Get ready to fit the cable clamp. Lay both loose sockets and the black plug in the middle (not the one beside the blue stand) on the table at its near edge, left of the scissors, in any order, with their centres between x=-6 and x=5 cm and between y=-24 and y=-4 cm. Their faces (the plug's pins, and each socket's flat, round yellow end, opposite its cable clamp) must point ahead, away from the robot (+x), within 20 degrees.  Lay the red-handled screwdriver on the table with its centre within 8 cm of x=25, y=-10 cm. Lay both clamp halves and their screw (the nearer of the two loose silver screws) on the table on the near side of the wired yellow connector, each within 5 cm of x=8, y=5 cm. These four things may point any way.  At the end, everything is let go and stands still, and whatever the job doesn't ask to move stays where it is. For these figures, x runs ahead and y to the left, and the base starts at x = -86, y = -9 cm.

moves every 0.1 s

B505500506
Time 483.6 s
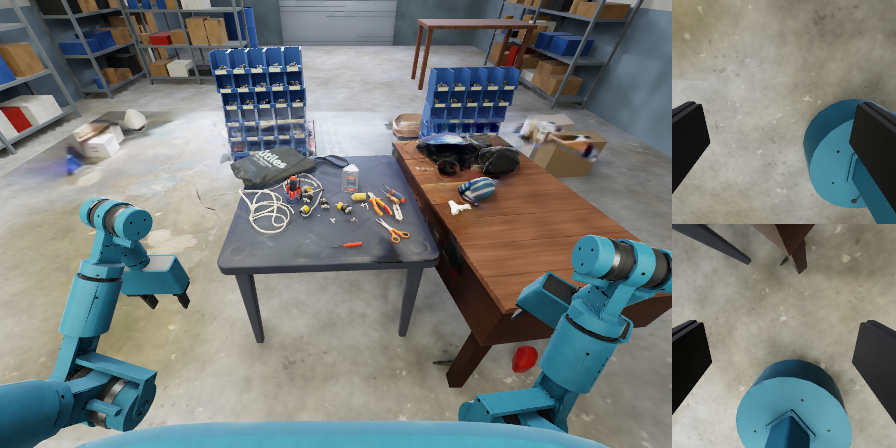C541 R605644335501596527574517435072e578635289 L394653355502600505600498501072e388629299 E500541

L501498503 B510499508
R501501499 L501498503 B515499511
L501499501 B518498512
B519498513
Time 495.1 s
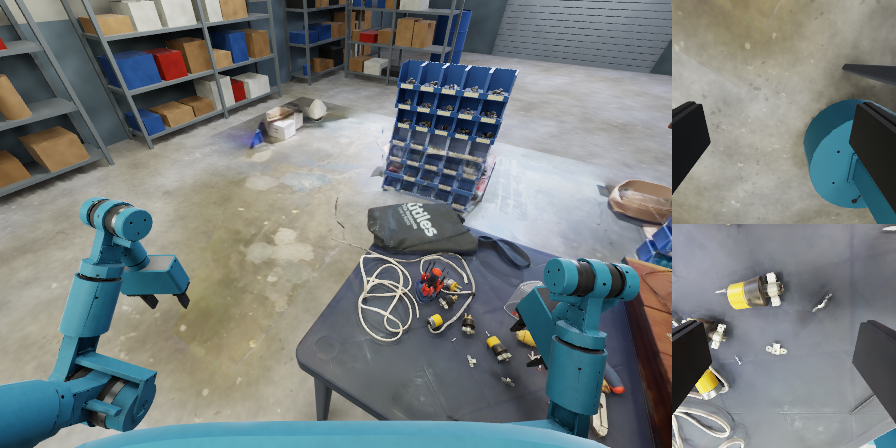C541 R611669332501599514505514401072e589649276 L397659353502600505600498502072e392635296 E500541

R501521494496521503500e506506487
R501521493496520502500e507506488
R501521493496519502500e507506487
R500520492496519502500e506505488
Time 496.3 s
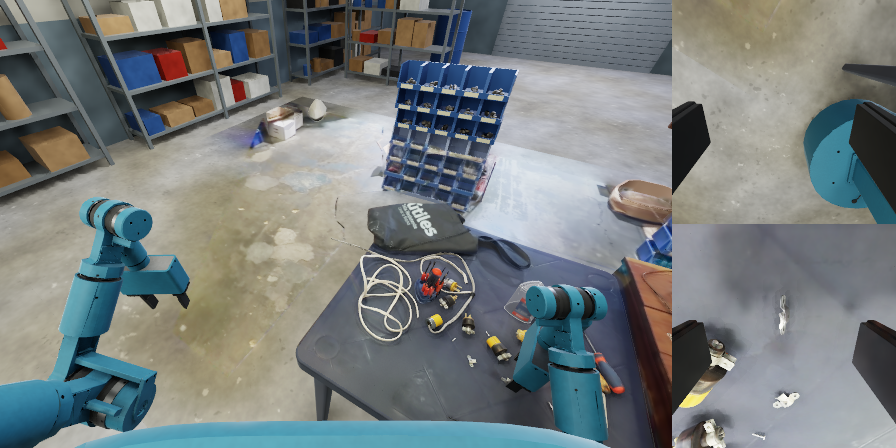C541 R611688325500600501440501420072e595654265 L397659353502600505600498502072e392635296 E500541

Re501500499
hold
hold
hold
hold
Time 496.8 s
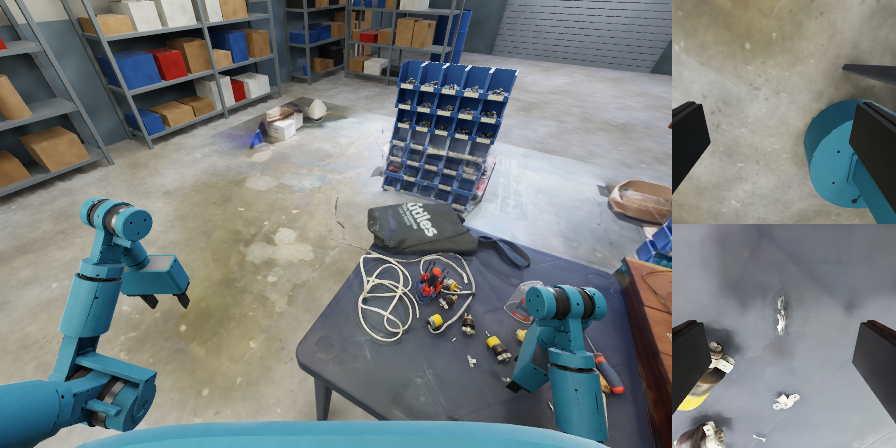C541 R611688325499600501440500420072e595654264 L397659353502600505600498502072e392635296 E500541

R501504500500499500460
R501508499500499500460
R501506499500499500466
R500505499500500500482
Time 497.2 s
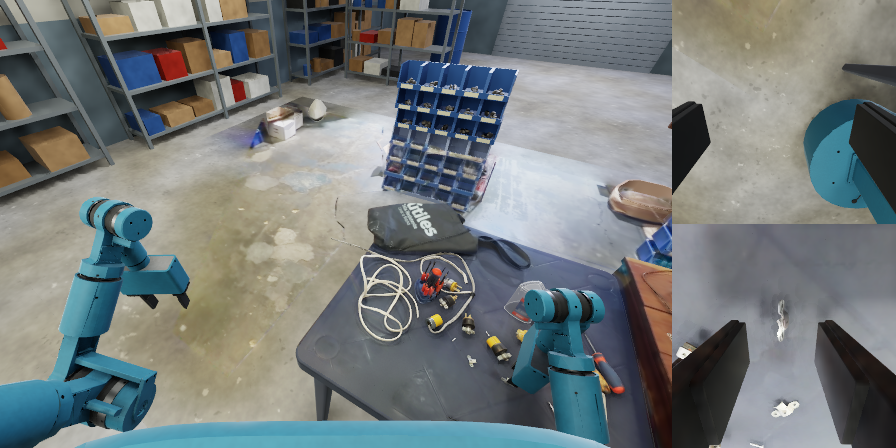C541 R611690324499600501441500419033e595655263 L397659353502600505600498502072e392635296 E500541

R500507500500500500493e509502494
R500507500e511502494
R502506499
R501506500
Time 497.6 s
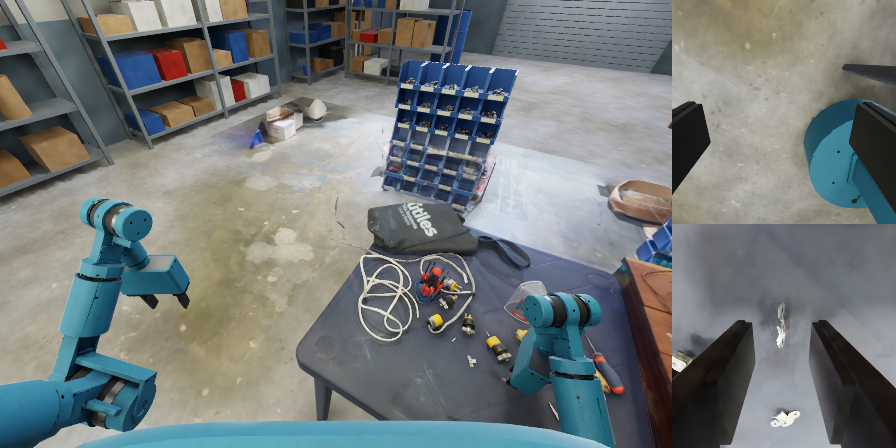C541 R611693325499600501441500419027e598655261 L397659353502600505600498502072e392635296 E500541

R500506500
R500505499
R500504500
R500504500e508501496
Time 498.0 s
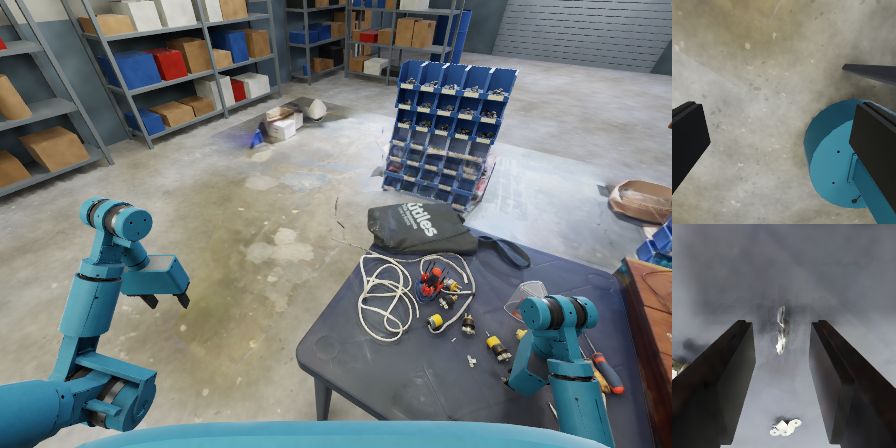C541 R611695325499600501441500419027e598655260 L397659353502600505600498502072e392635296 E500541

R500504500e510501496
R502503499
R501503500
R500503500
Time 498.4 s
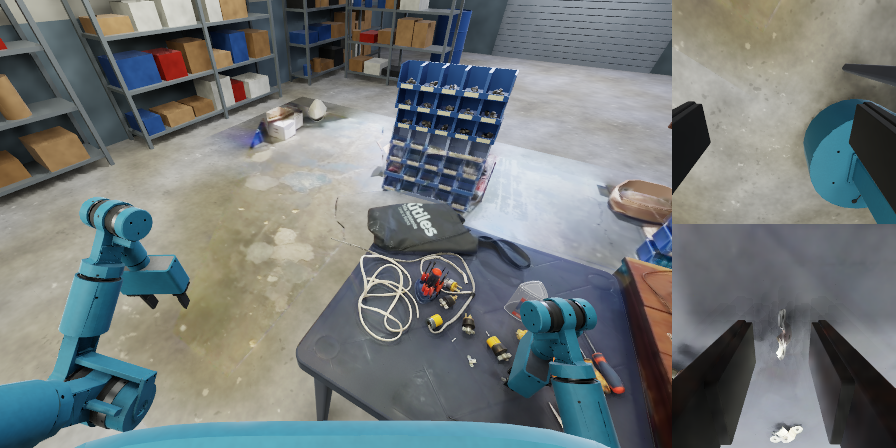C541 R611696325499600501441500419027e601656259 L397659353502600505600498502072e392635296 E500541

R500502499
R500502500
R500503500
R500502500
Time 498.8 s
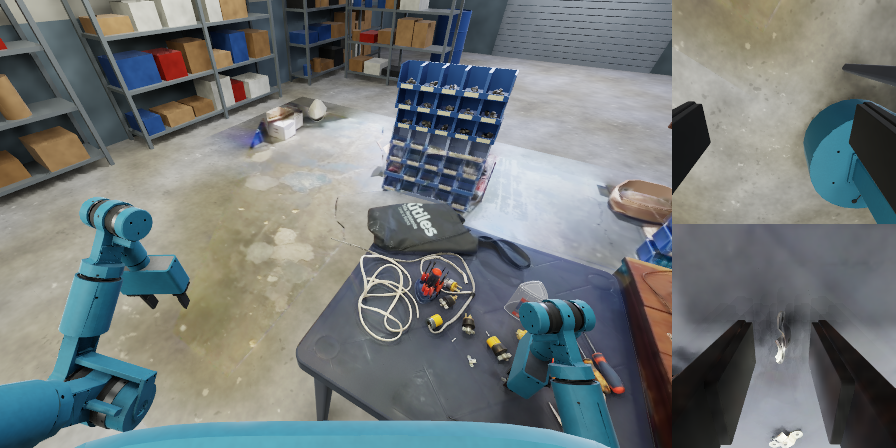C541 R611697324499600501441500419027e601656258 L397659353502600505600498502072e392635296 E500541

R500502500
R500503500e507500497
R500503500e508500497
R501502499
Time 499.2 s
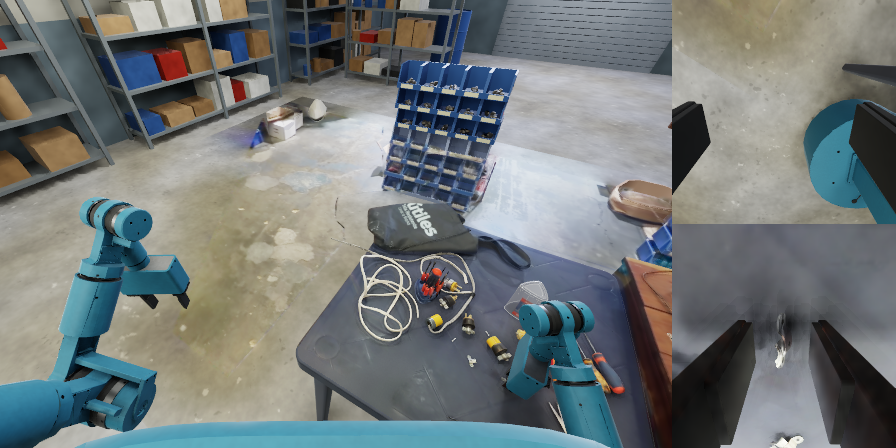C541 R611698324499600501441500419027e603656258 L397659353502600505600498502072e392635296 E500541

R500502500
hold
hold
hold
hold
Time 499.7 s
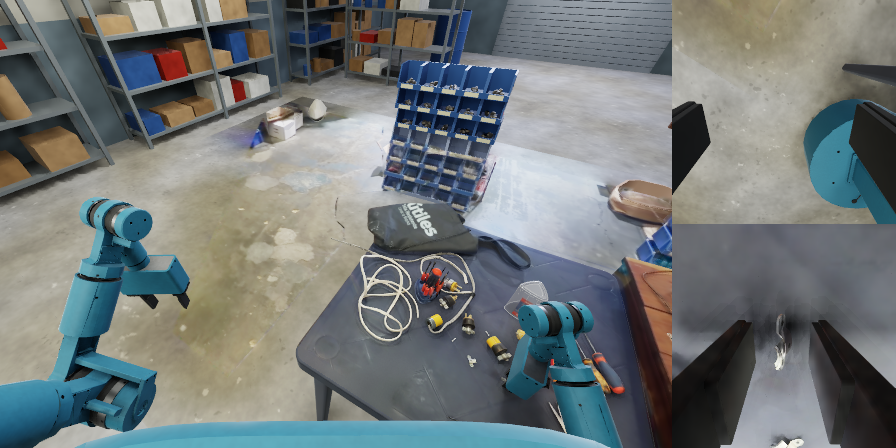C541 R611699325499600501441500419027e603656258 L397659353502600505600498502072e392635296 E500541

R500500500500500500473
R500500500500500500473
R500500500500500500485
hold
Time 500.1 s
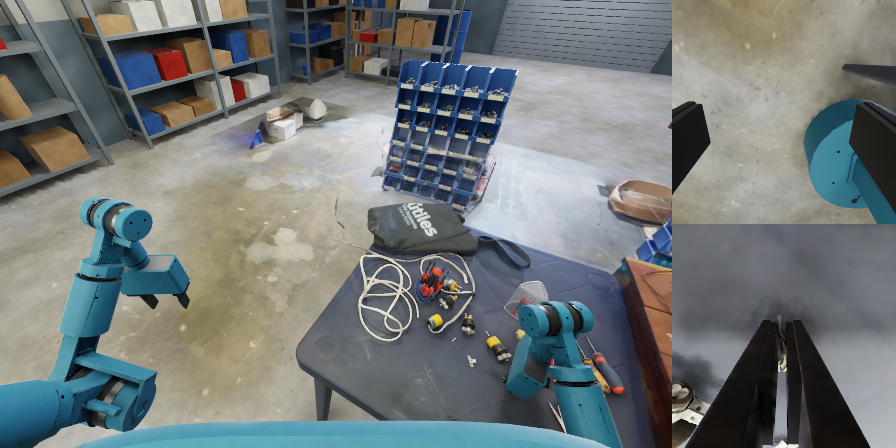C541 R611699325499600501441500419004e603656258 L397659353502600505600498502072e392635296 E500541

hold
hold
R500492500
R500484500
R484472507501492500497
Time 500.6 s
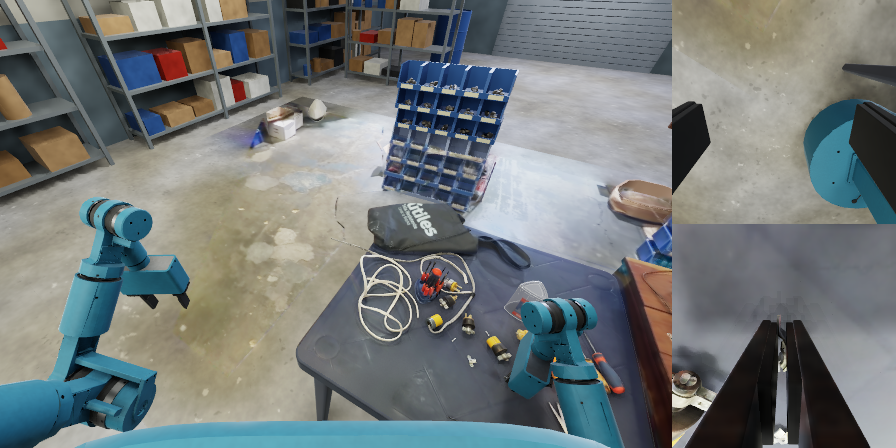C541 R610694324500600500443500418004e602655260 L397659353502600505600498502072e391635296 E500541

R468463514500483500497
R478476511501489500497
R494493505
hold
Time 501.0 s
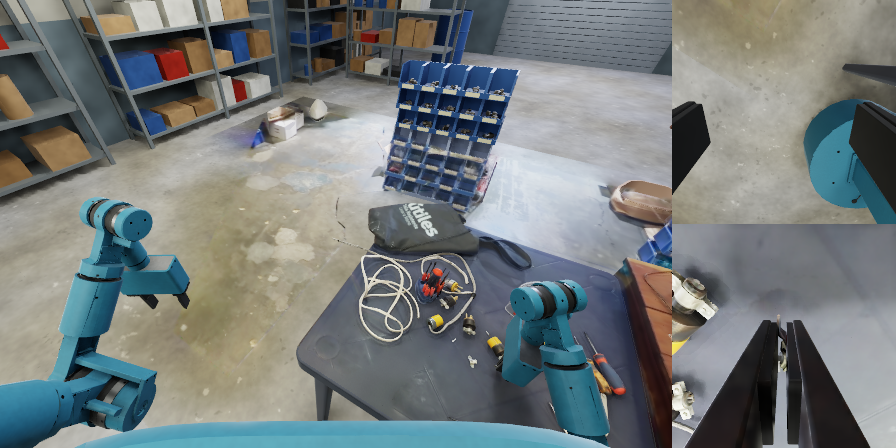C541 R603687327500600501454501411004e600654266 L397659353502600505600498502072e392635296 E500541

hold
R490503505499499500497e495499504
R464511518499495501497e482496510
R435519530500492501497e468492515
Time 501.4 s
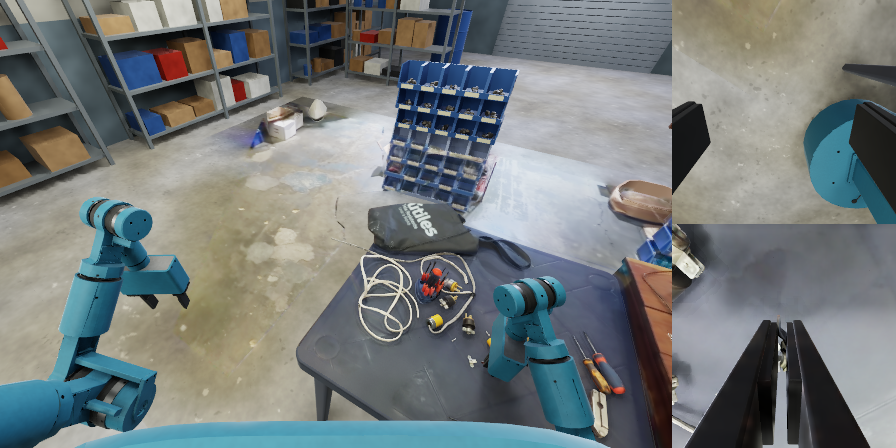C541 R597689331499600500456500410004e597653267 L397659353502600505600498502072e392635296 E500541

R420520532500490500497e460489517
R424516526500490500497e462488516
R448509516500493500497e475491511
R479503506e490496504
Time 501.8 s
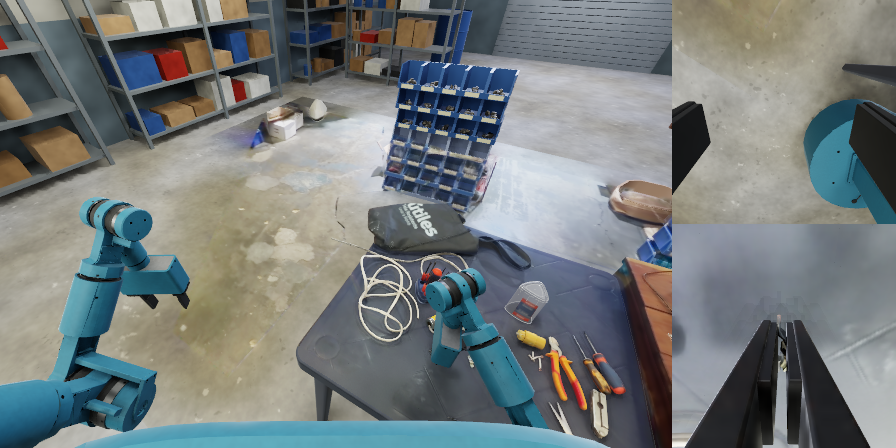C541 R567695341499600500468500405004e583649273 L397659353502600505600498502072e391635296 E500541

R496500501
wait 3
R500502500
R500503500
R500502500
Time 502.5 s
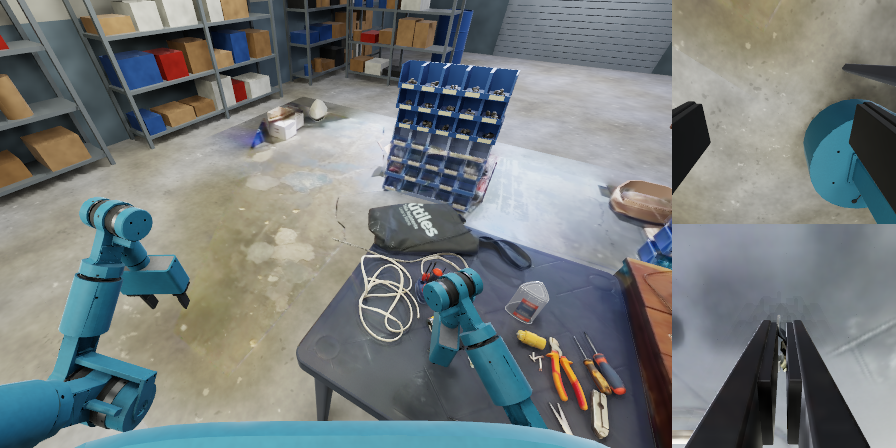C541 R566696342499600501468500405004e583649274 L397659353502600505600498502072e391635296 E500541

R500502500e516501503
R500502500e519501503
R504503500
R501502500
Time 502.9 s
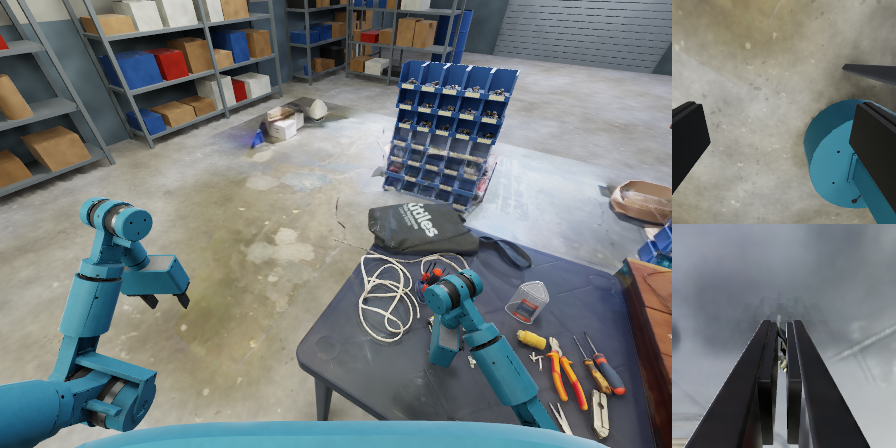C541 R567697342499600500468500405004e587649275 L397659353502600505600498502072e391635296 E500541

R500502499
R500503500e513500502
R500503500e516500503
R503502500
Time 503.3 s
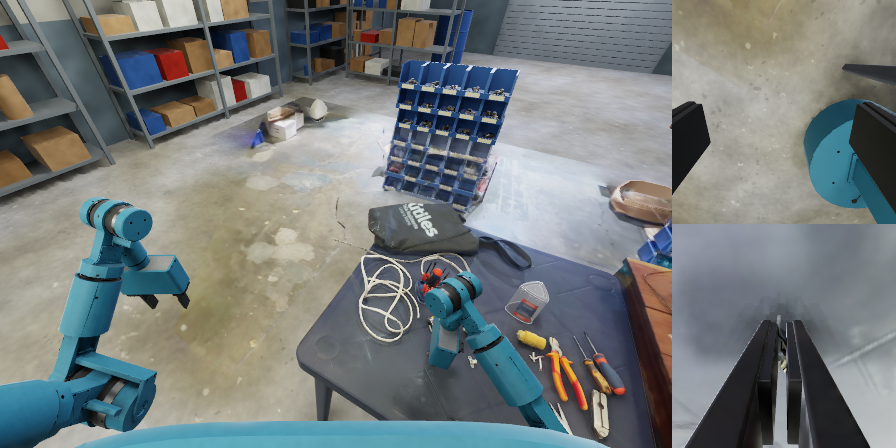C541 R567699341499600500468499405004e590649275 L397659353502600505600498502072e391635296 E500541

hold
hold
Re505500501
Re505500501
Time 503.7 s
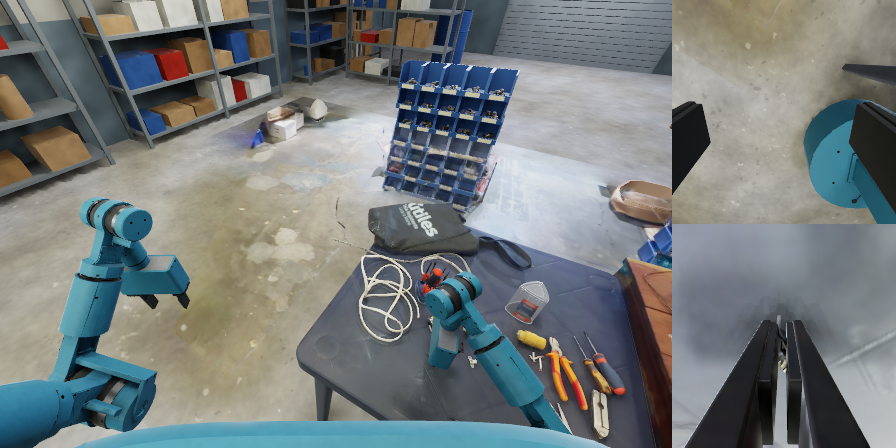C541 R567699341499600500468499405004e592649275 L397659353502600505600498502072e391635296 E500541

hold
hold
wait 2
R500501500500500500540
R500501500500500500540
